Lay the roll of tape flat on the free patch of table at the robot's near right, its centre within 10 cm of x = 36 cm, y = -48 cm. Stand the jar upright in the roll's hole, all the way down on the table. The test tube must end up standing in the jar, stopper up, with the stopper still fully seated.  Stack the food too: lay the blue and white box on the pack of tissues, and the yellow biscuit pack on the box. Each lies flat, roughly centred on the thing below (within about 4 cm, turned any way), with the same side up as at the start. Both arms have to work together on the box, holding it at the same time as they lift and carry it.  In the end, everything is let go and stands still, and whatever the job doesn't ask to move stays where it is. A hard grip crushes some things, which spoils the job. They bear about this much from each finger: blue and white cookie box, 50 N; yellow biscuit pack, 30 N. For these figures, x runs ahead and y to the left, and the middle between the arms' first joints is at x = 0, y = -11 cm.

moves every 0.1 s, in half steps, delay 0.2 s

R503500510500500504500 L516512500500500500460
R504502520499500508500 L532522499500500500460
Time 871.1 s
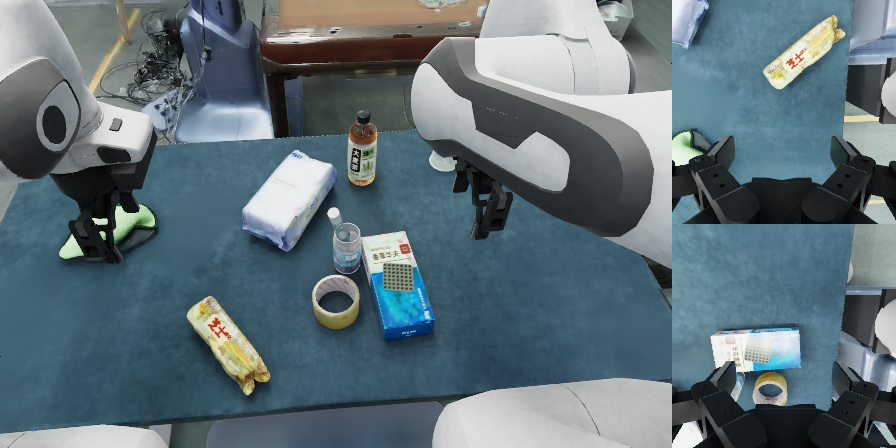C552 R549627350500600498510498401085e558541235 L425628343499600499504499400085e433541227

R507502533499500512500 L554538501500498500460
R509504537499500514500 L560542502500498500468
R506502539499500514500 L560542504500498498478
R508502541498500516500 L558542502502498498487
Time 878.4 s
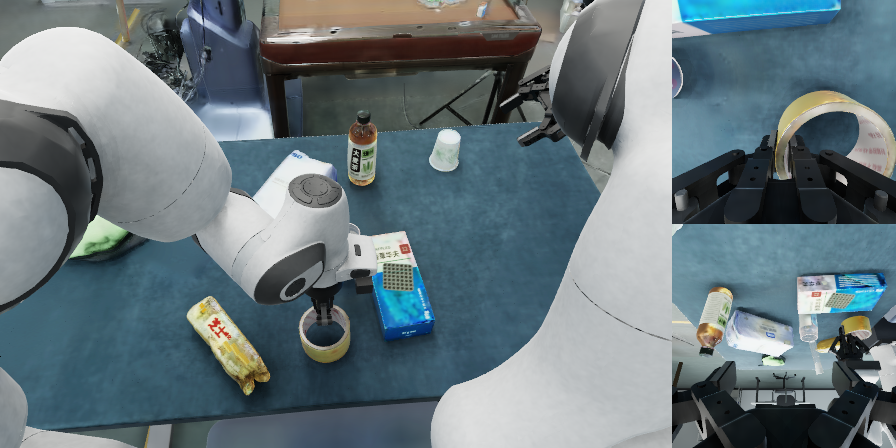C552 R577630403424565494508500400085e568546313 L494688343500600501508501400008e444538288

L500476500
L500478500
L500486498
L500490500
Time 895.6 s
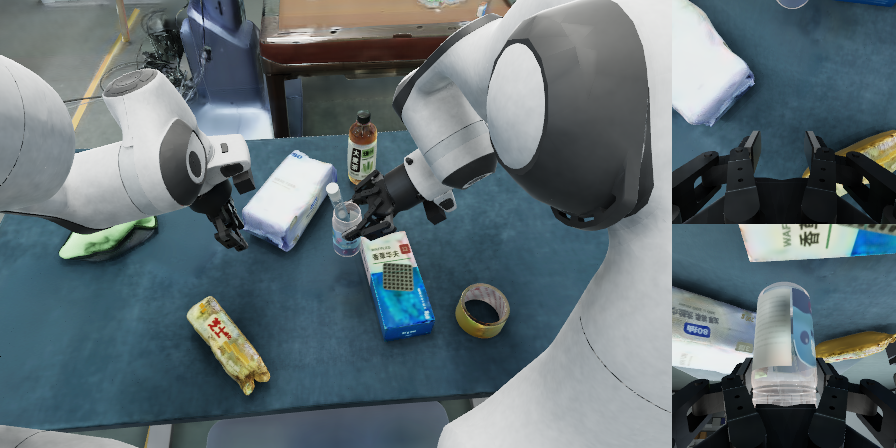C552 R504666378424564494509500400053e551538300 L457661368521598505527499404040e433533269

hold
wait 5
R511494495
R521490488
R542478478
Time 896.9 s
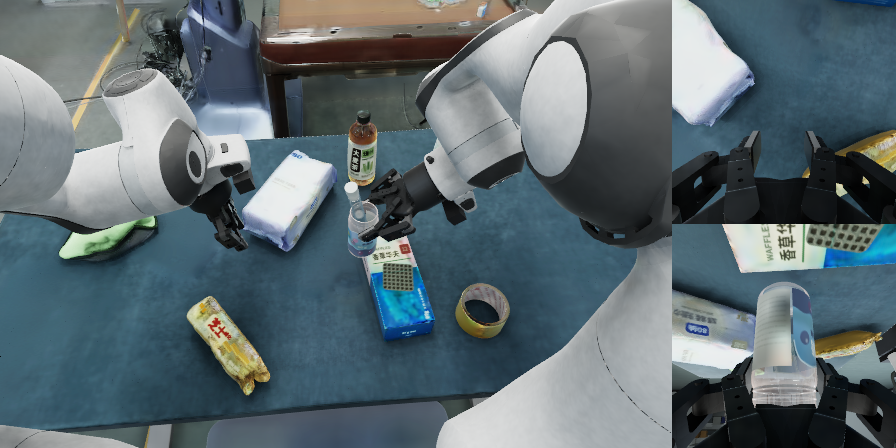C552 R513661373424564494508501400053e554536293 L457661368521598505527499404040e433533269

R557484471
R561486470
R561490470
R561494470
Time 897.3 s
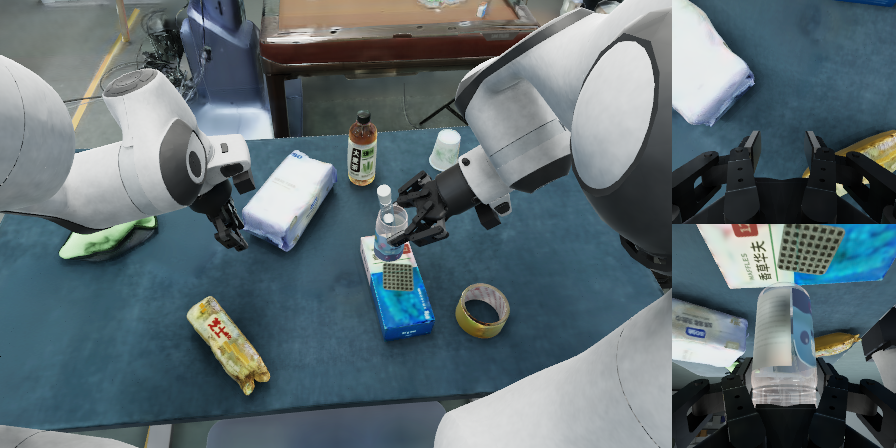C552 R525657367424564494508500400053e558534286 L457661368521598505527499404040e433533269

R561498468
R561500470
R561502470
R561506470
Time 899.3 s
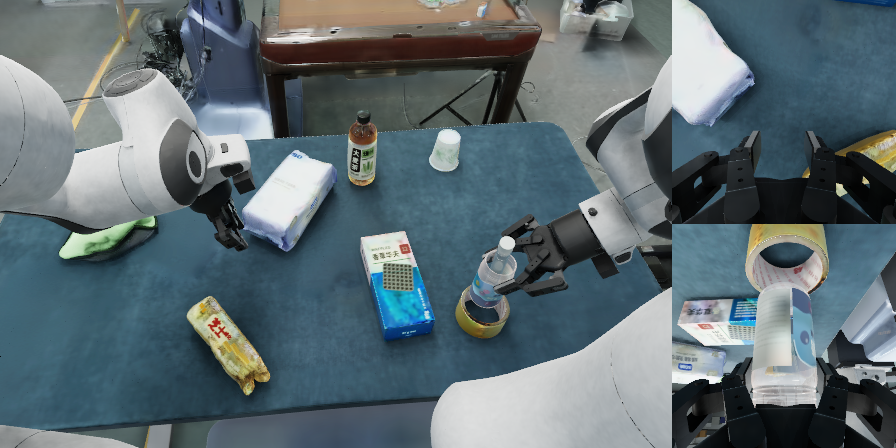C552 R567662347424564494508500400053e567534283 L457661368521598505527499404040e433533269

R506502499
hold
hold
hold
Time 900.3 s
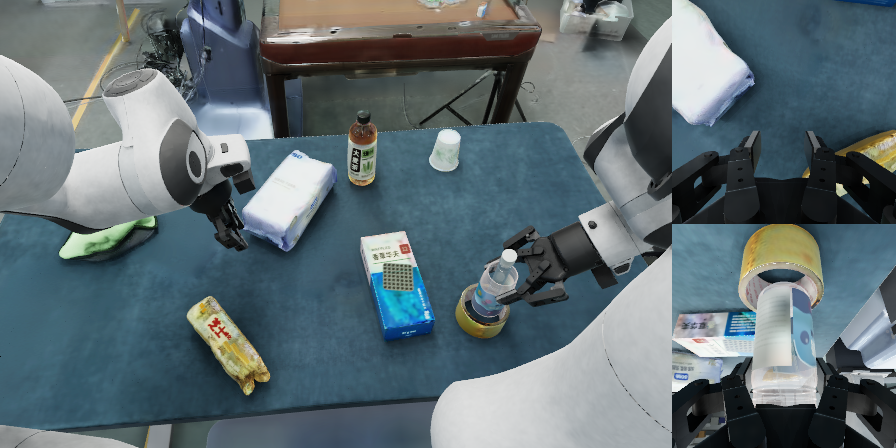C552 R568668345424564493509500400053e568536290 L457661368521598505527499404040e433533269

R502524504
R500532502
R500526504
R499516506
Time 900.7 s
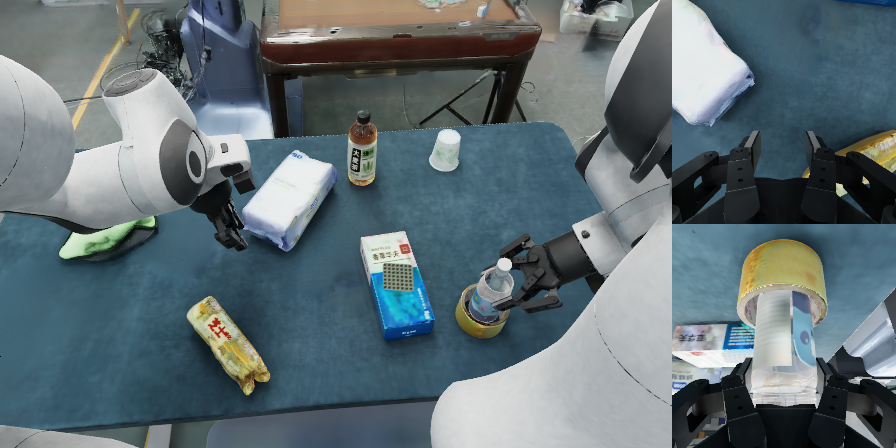C552 R568675345424564494509500400053e568538296 L457661368521598505527499404040e433533269

R500512504
R500516502
R500516502
R502514502
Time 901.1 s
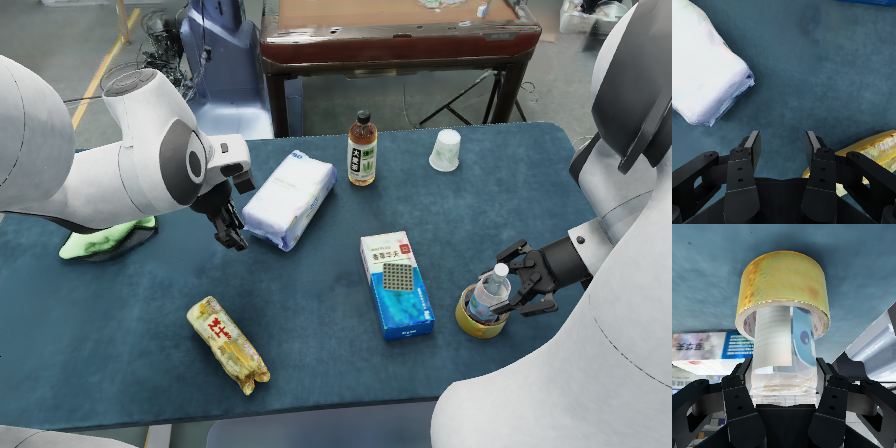C552 R568678346424564494509500400053e568539300 L457661368521598505527499404040e433533269

R502512502
R500508502
R500504504
R500502504
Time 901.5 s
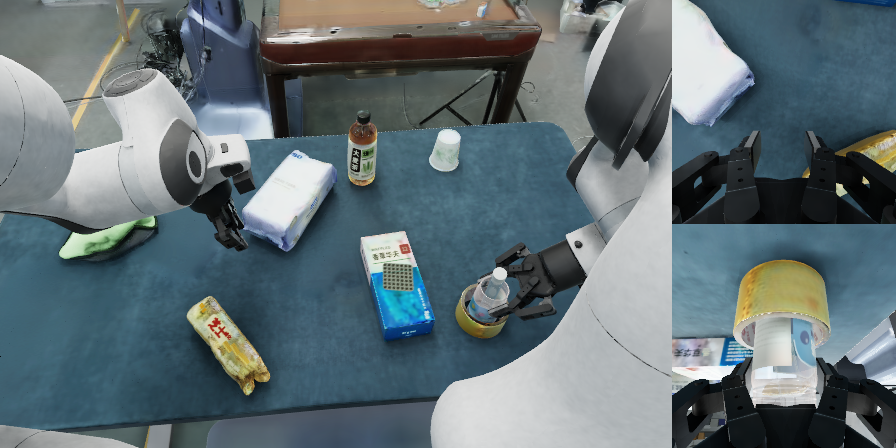C552 R568681346424564493509500400053e569541303 L457661368521598505527499404040e433533269

hold
hold
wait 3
R500502500500500500532
R500502500500500500532
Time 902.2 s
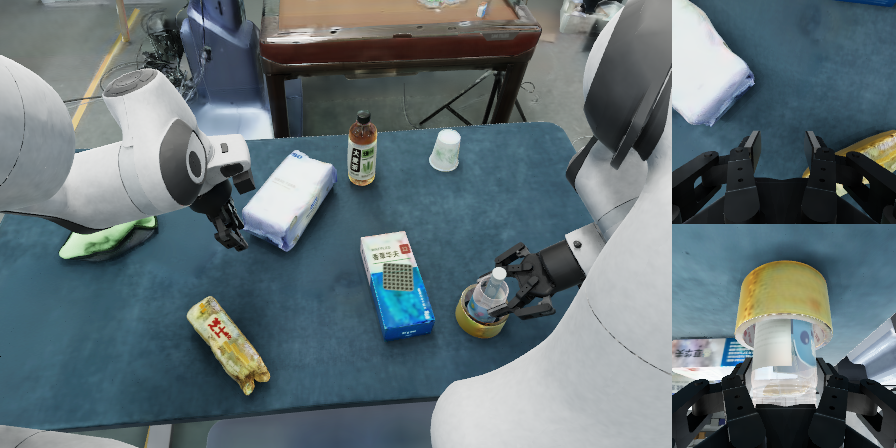C552 R568681346423564494508500400053e569541303 L457661368521598505527499404040e433533269

R500502500500500500532
R500500500500500500525
R500498500500500500516
R500498500500500500507
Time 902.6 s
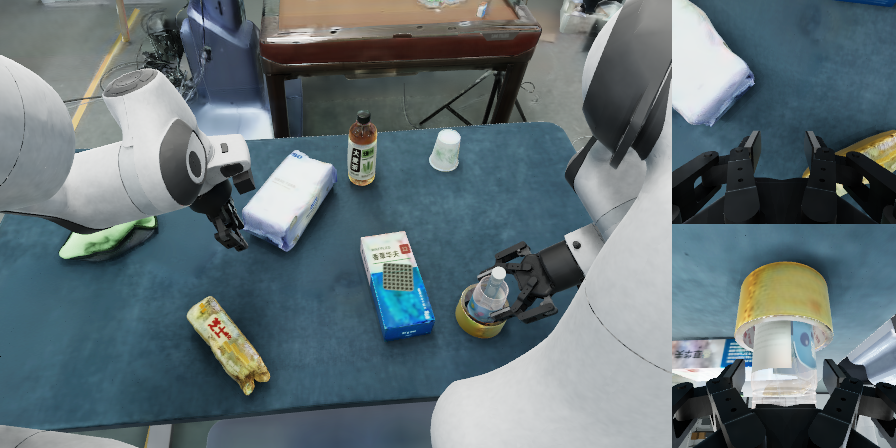C552 R568682346424564494508500400074e569541304 L457661368521598505527499404040e433533269

hold
hold
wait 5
R514488499 L512504499500502498540
R528476501 L524510498500502498540
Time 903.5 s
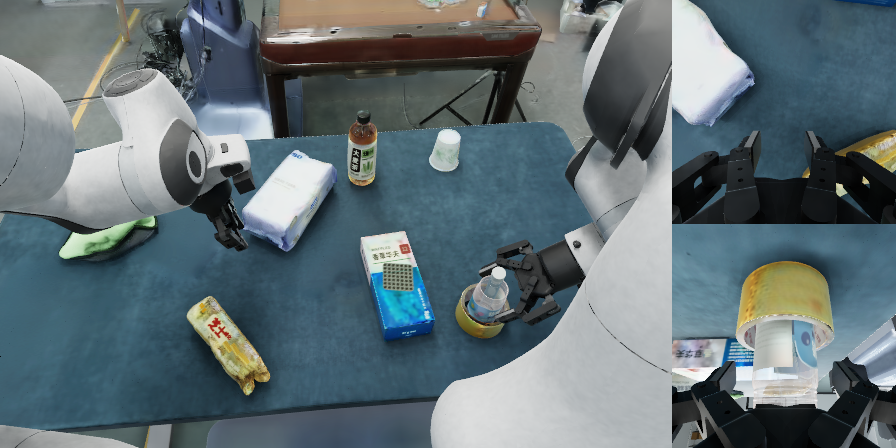C552 R568681346424564494508500400085e569541303 L457661368521598505527499404040e433533269

R548458505 L542516500502502498540
R556452505 L548518501502502500533
R554454505 L546518498500502500524
R533468529501498494500 L551520497500502498515
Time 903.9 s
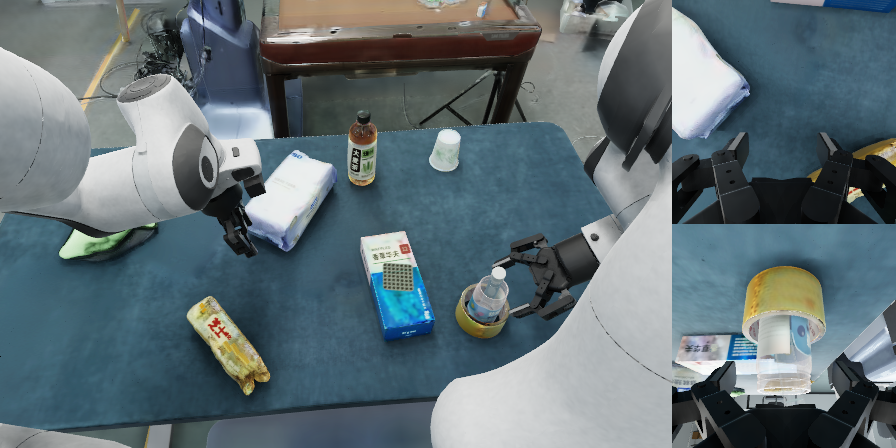C552 R575676347424564494508501400085e570540300 L463663367522598505525499403066e434533271

R517478556501498488500 L558522500502502498506
R504484563499498488500 L558522498
R492494560499498488500 L552520499502502498500
R486502559501498488500 L546518500
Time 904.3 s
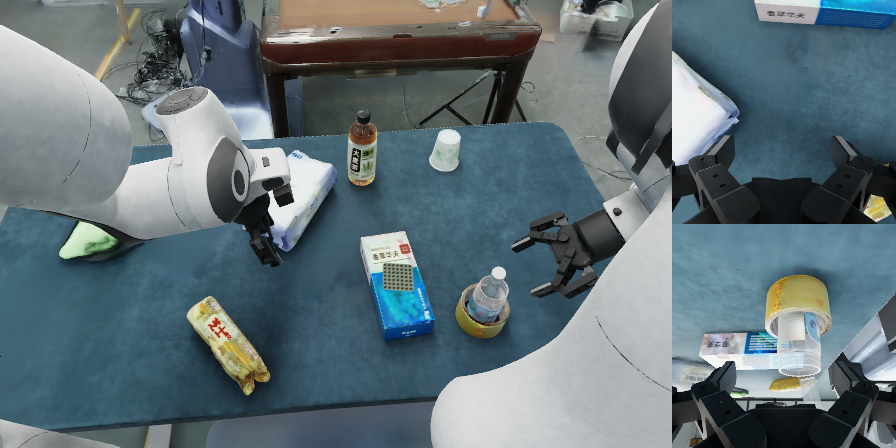C552 R581669354427568494509501400085e570539298 L474667367522597505523499403085e436534276

R475508570502496484500 L552520499
R481506548501498490500 L538514500500500498500
R471506531501500490500 L536512499500502498500
R457506526503500490500 L538514500
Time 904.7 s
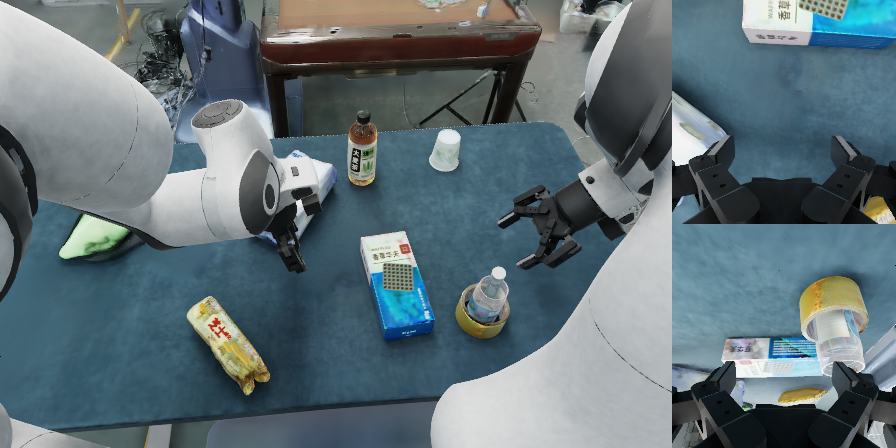C552 R578668366434575493512500401085e567539300 L484671366523597505521500402085e439536281

R434504542504498484500 L558522498502504498500
R453504530501498490500 L540516500
R463516511501498490500 L532514499
R458524500503500488500 L538512500
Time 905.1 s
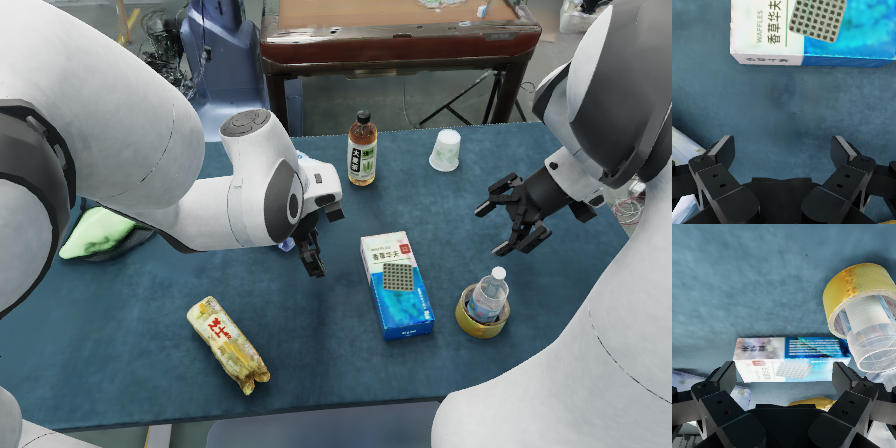C552 R568669373441580493513500401085e563538299 L493675365524597505519500402085e442537285

R429528505504498482500 L558520498500502498500
R447516505501498488500 L540516500
R468518497501500492500 L524512502
R479524490503500492500 L522508500502502500500
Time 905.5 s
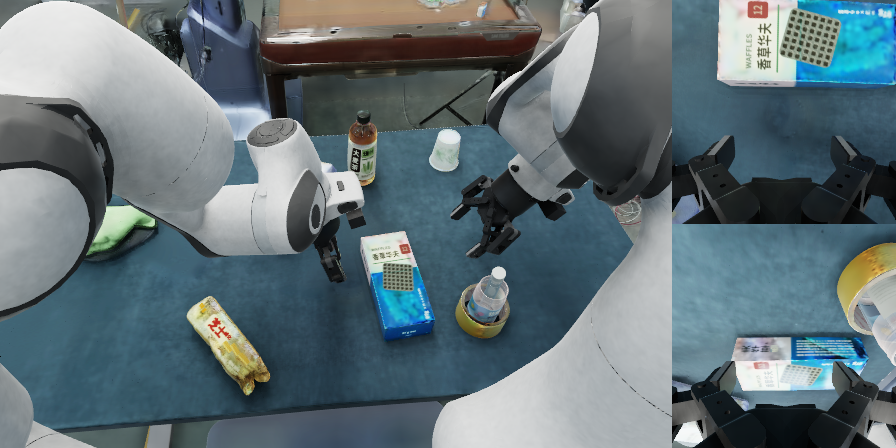C552 R558673374448585493515500401085e560537297 L502678365525597504518500402085e445539289

R461530486503498490500 L532510497
R461522490501498492500 L528510499
R478514496501500494500 L518506502
R492508499 L510504501
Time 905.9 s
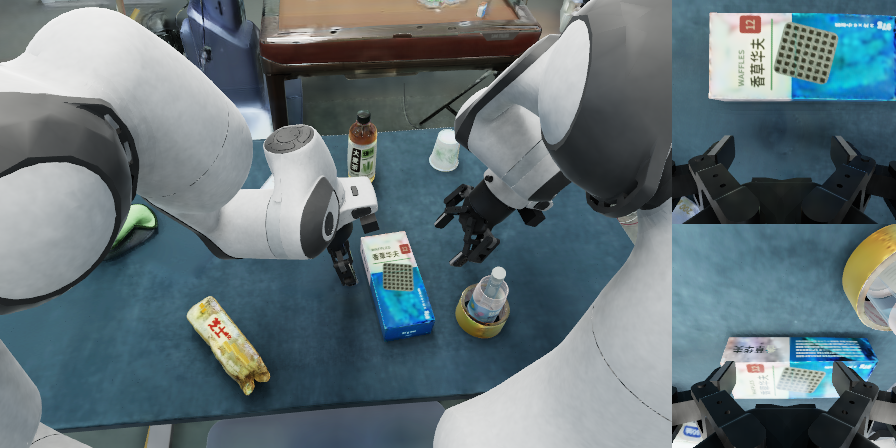C552 R552678372454588493516500401085e558537297 L507680364525597505517500401085e448541292

R486510497 L510504501
R484508496500500498500 L508504501500500498500
R486510497 L510502501
R486510497502500496500 L510504499
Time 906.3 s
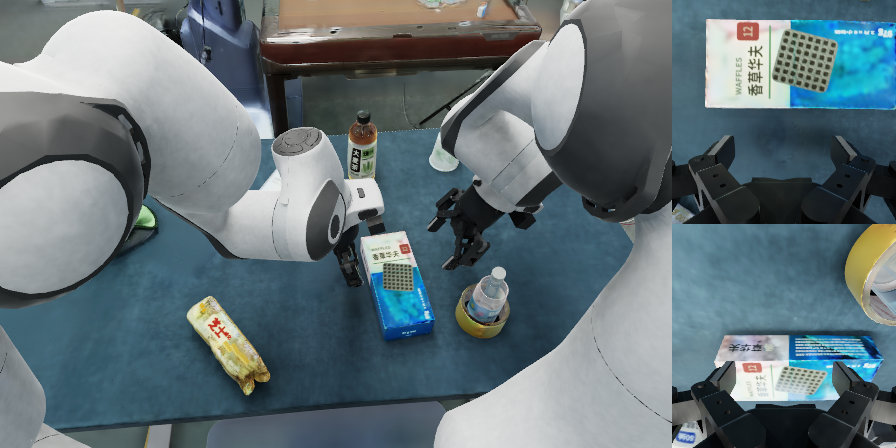C552 R549679371456589493516500401085e557537297 L509681365525597505517500401085e449542293

R488510499 L510504499
R488510497500500496500 L512504501
R492506497 L508502501
R496504500 L504500500
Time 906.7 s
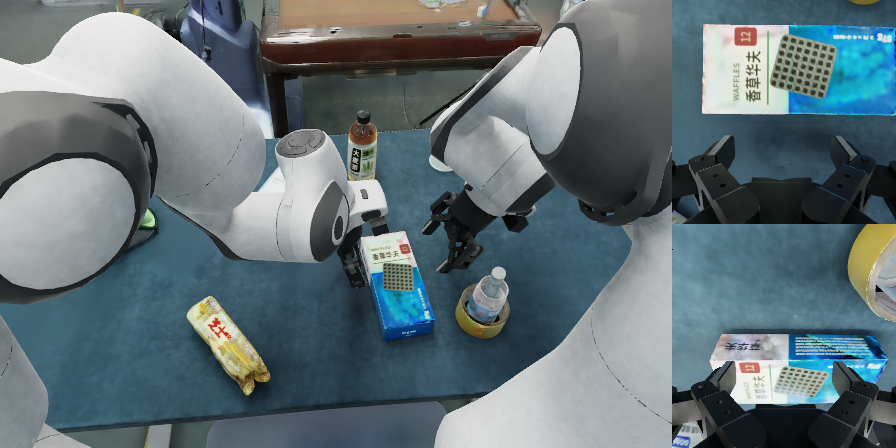C552 R547681370457590493516500401085e556537297 L511682364525597504517500401085e449542294

hold
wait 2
R498518502 L500514500
R496532502 L502530500
R494552501 L504550502
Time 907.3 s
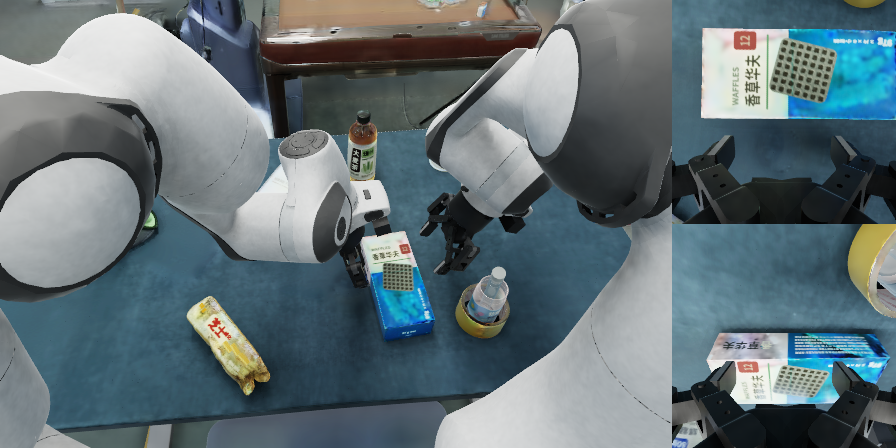C552 R546681370458591493516500401085e555537298 L512682364526597505517500401085e450543296

R494558503 L508556505
R491556505 L510552505
R491550505 L510546503
R486530503 L514528503
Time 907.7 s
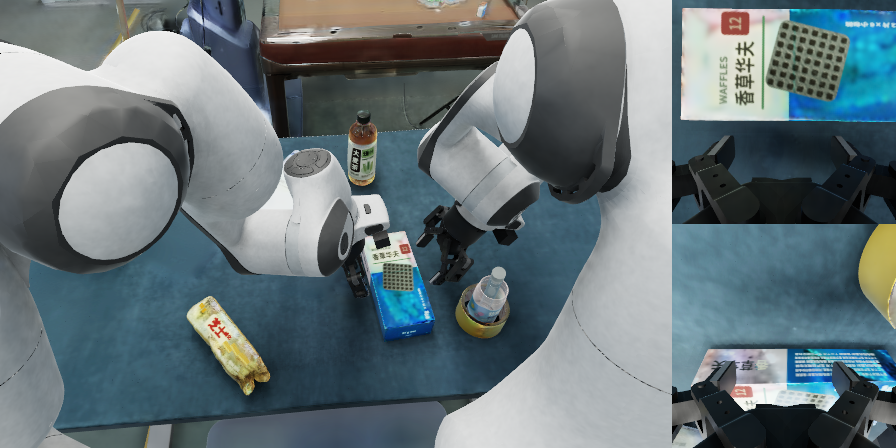C552 R545691369459591493516499401085e553541305 L512692364525597505517500401085e453547302

R484514500 L516512505
R482500500 L520500506
R482500498 L520498504
R478500496 L522500504
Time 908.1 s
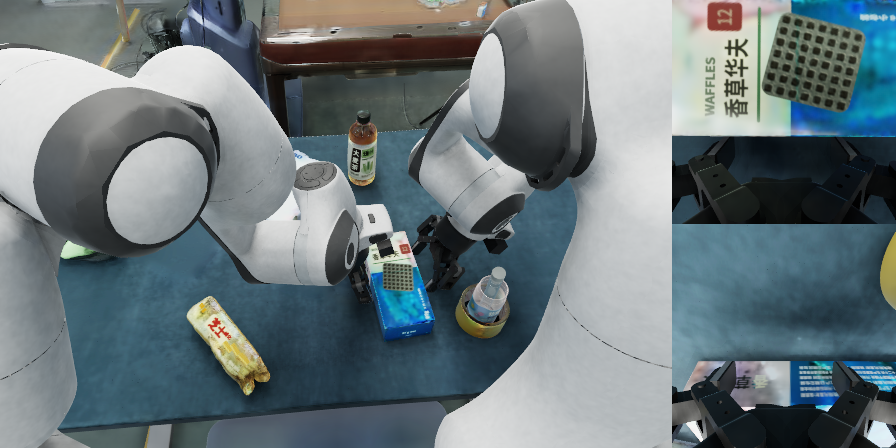C552 R542697369459591493516500401085e552544311 L515697365526597505517500401085e455551306

R474500496 L526500504
R474500496 L524500504
R474500496 L524500504
R474490496 L524490504
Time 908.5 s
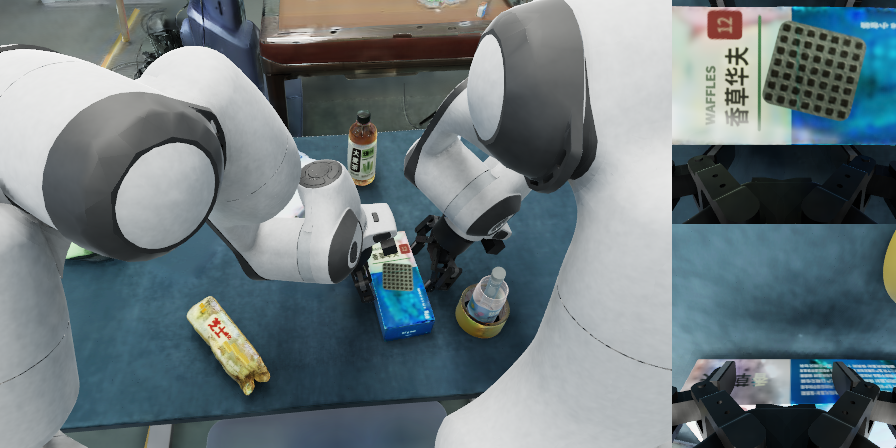C552 R542697369460591494516500401085e551543310 L516697365525597504517500401085e456551306

R474480496 L524480504
R474460496 L524460502
R474448494 L524442500
R475444492 L524436498
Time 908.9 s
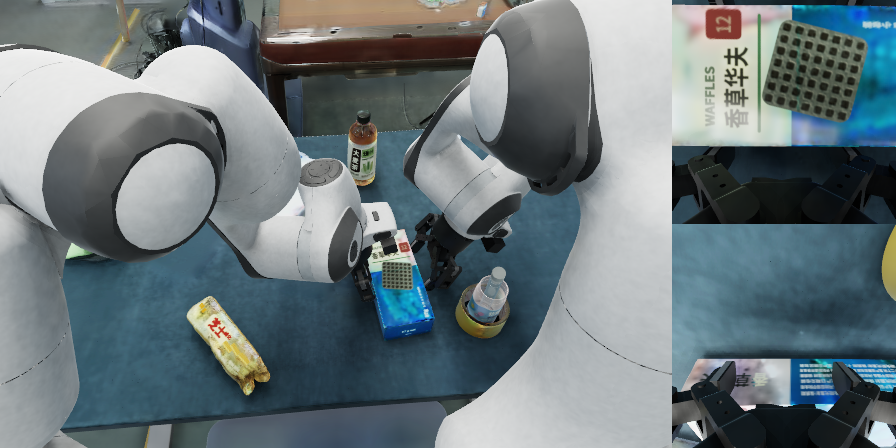C552 R542695370460592494516501401085e552542308 L516696366524597504517500401085e456550305

R475448492 L524440498
R477460492 L524454498
R474468494 L524462500
R474486494 L524478500
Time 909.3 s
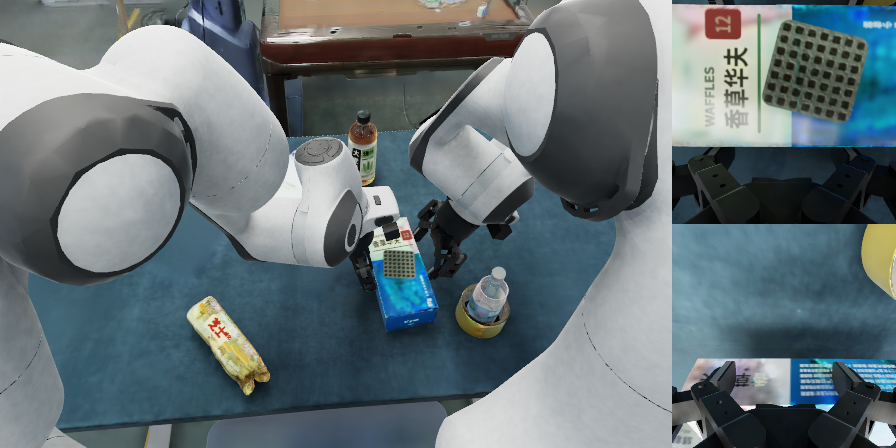C552 R542685370460591495516501401085e554538300 L516686366524597504517500401085e453546299

R474494494 L524486500
R477498492 L524490498
R476498494 L524490500
R476498494 L524490500
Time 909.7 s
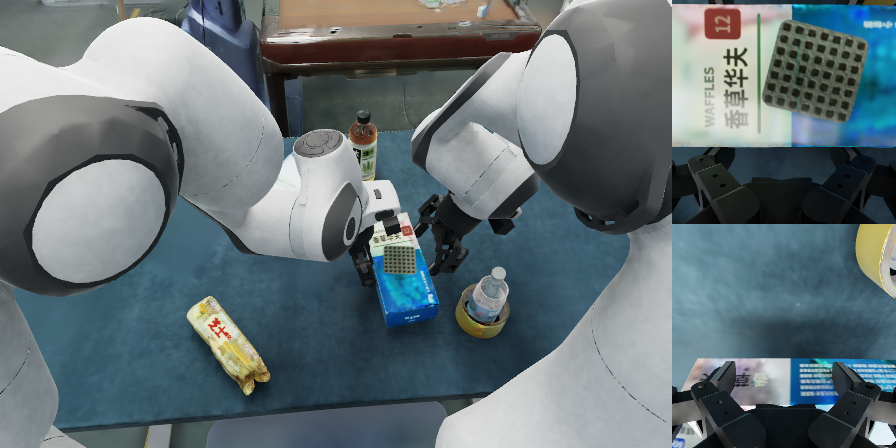C552 R541682370460591494516501401085e554537296 L516684366524597504517500401085e452544297

R476498494 L524490500
R476498494 L524490500
R476498494 L524490500
R470486501498502504500 L517478510502504496500
R463476507498504504500 L510468519502508496500
R448454519498510504500 L497446534500512498500
R441442527498514504500 L490434543498516498500
R432426536498518504500 L481420554498520498500
R428420539498520504500 L476414558500524496500
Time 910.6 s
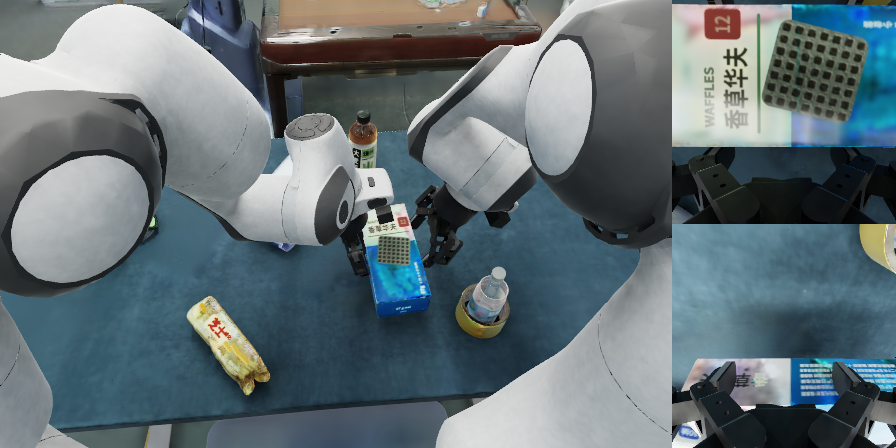C552 R538676373459591497510501400085e554536293 L512678371524597503510501401085e449543295

R428436537498518502500 L477430554500522496500
R432456534498516502500 L482450546498518496500
R439472532498514502500 L488464541498516498500
R454480524500510502500 L504474526498510498500
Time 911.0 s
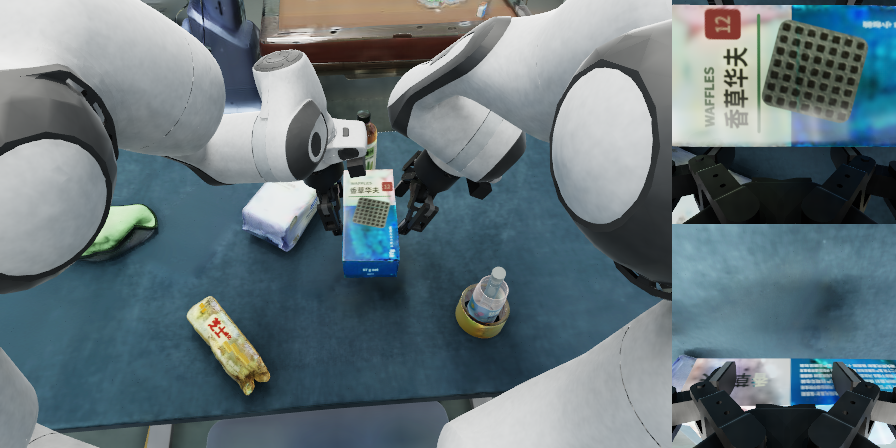C552 R528662381459591503495501400085e554534286 L502664383525597500496501400085e444540293

R449484529500510502500 L497480530498510496500
R440490535498512502500 L490486537498516496500
R425486549500514502500 L475484552498518496500
R442490535500510504500 L491486531498510498500
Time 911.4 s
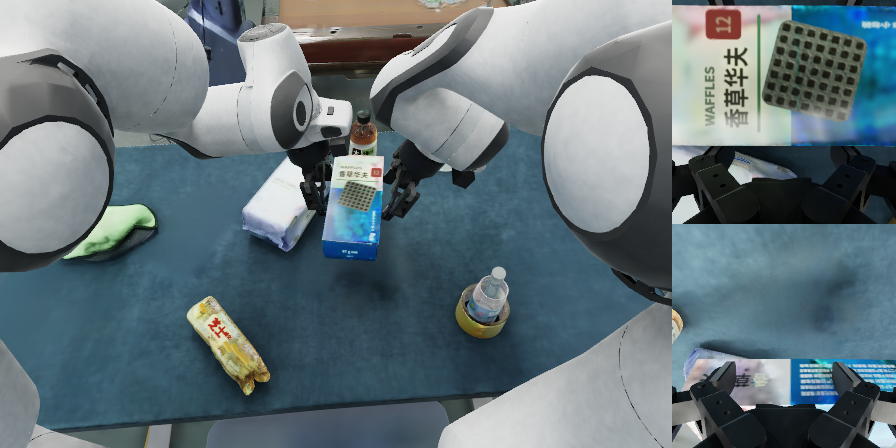C552 R522659387459591506486501401085e553534287 L496660391524597497487501401085e442541296

R449496531500510502500 L499492528498510498500
R444500535500512502500 L493498533498514496500
R425500553502516502500 L475500552498516496500
R440500537500510504500 L489500531496510496500
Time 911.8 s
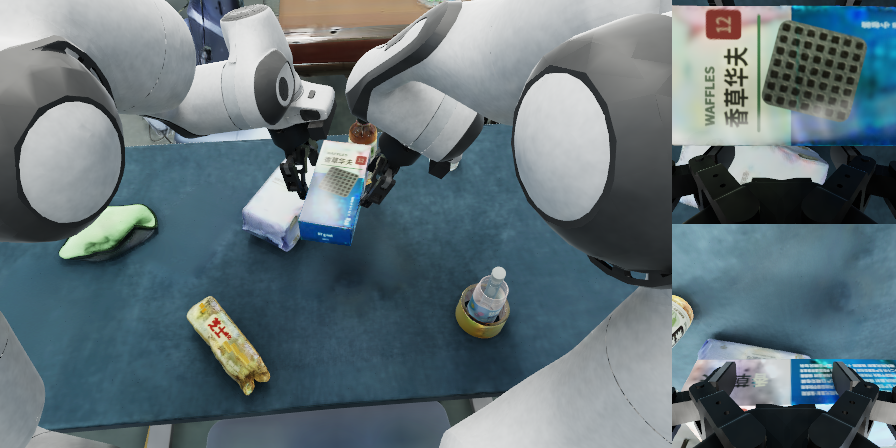C552 R514658394460591510477500403085e550536291 L488658400524597496478501402085e441544301

R451504533500510504500 L500500526498512498500
R446504539500512502500 L495502532498514496500
R425508553502514502500 L475508548496516496500
R440506538502510502500 L489508527496512496500
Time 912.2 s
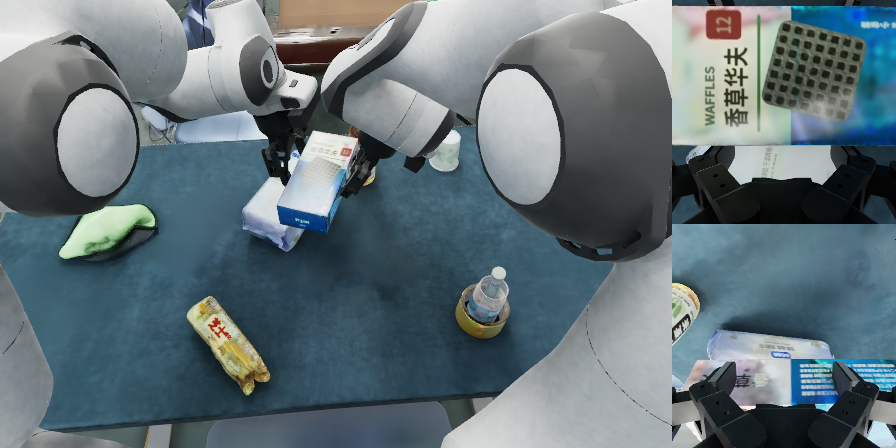C552 R506659401461591513469500405085e547538297 L481659409523597494469501405085e440548308

R452506538502510502500 L500506524496512498500
R448506539500514502500 L497506528498514498500
R429514553502516502500 L478516542496516496500
R444512541502510502500 L492514525494510495500
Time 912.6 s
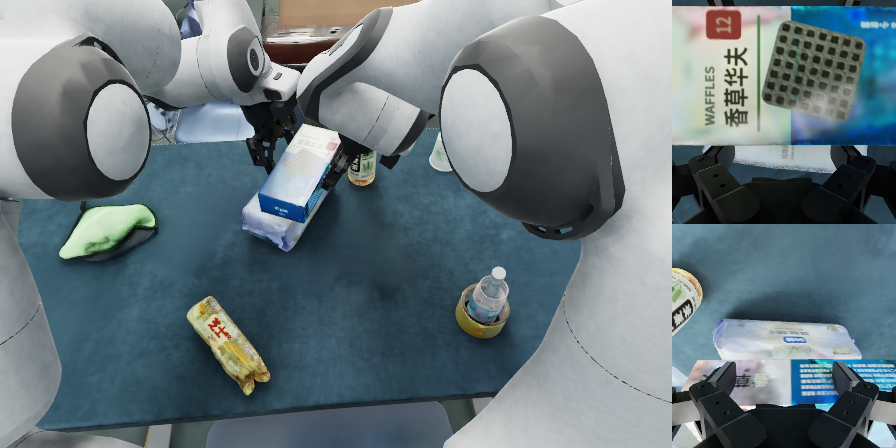C552 R498661407462591516461500408085e543541303 L473662418522597492461501408085e438553315

R463514531502506502500 L509516511496508496500
R469514525502506502500 L516514505496508498500
R461522528502508502500 L505524509496508498500
R459520528502506502500 L505522507496508496500
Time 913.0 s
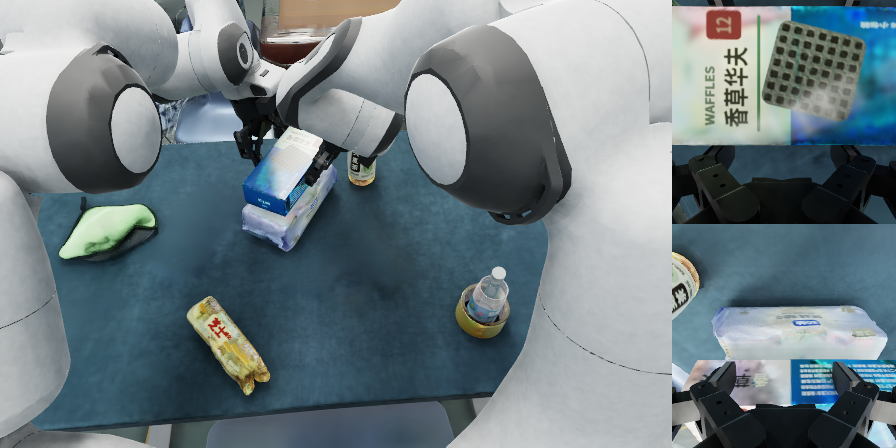C552 R491665413464591518455500411085e539544309 L467665425522597490455501411085e436559321

R472512519 L516516496496504496500
R481508514 L523510488496502496500
R483510510 L525514486496502496500
R483510512 L525514486
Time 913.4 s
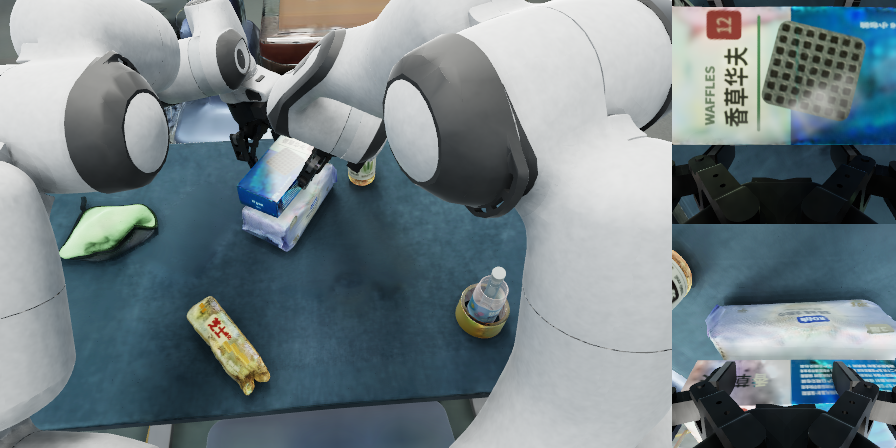C552 R488670415465592519452500412085e536548313 L465670428522597490453501412085e436563325

R481504512 L523508486
R481504512 L523508486
R481506514 L523510488
R481504514 L523510488
